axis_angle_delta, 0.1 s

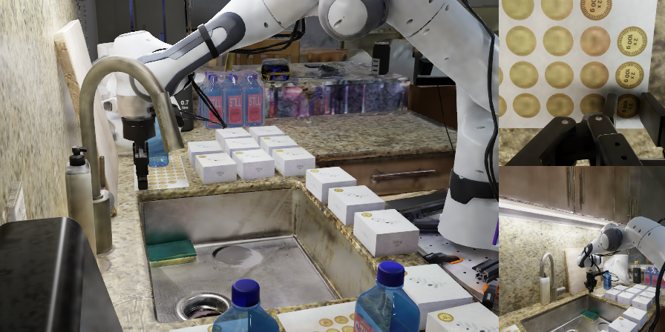R 618 -418 16, -1 0 -100, 21 98 0, 18. Camera 875 772 459, -39 -87 -32, -91 41 0

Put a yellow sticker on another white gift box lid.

position: -0.4 0.3 0.9; rotation: 0.37 -0.92 0.15 0.7; gripper: 0.9
